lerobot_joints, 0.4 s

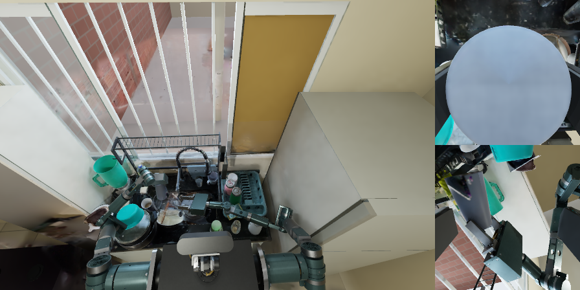R joints -55 83 18 -78 128 17 114, 397 166 444, 16 99 -7, -86 17 48, 80. L joints -131 -67 135 -110 -39 109 -54, 523 323 461, 23 -4 -97, 0 -100 5, 63. Camera -73 -21 1544, 65 -4 -76, -6 -100 1
{"right_j1.pos": -55.2, "right_j2.pos": 82.8, "right_j3.pos": 18.0, "right_j4.pos": -78.1, "right_j5.pos": 128.1, "right_j6.pos": 16.6, "right_j7.pos": 114.3, "right_grip.pos": 100, "left_j1.pos": -130.6, "left_j2.pos": -66.9, "left_j3.pos": 134.6, "left_j4.pos": -110.1, "left_j5.pos": -39.2, "left_j6.pos": 109.1, "left_j7.pos": -53.7, "left_grip.pos": 79}

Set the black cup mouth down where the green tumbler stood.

{"right_j1.pos": -55.2, "right_j2.pos": 82.8, "right_j3.pos": 18.0, "right_j4.pos": -78.1, "right_j5.pos": 128.1, "right_j6.pos": 16.6, "right_j7.pos": 114.3, "right_grip.pos": 100, "left_j1.pos": -130.7, "left_j2.pos": -66.8, "left_j3.pos": 134.8, "left_j4.pos": -109.3, "left_j5.pos": -37.9, "left_j6.pos": 108.5, "left_j7.pos": -54.6, "left_grip.pos": 29}
